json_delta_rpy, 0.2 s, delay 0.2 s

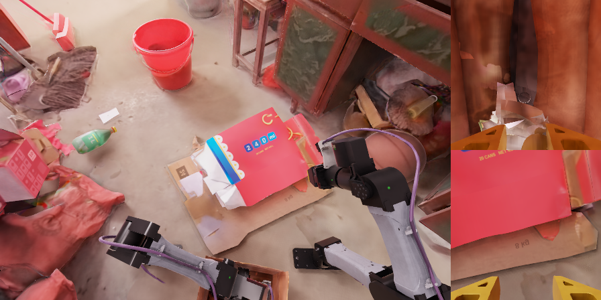R 208 -243 325, 54 14 -83, 25 -97 0, 30. L -101 -18 73, -4 -25 -97, -99 16 0, 20. Camera -115 21 966, 53 3 -85, 3 -100 -2

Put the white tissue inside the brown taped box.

{"left": {"position": {"x": 0.0, "y": -0.2, "z": -0.2}, "grip": 0.50}}
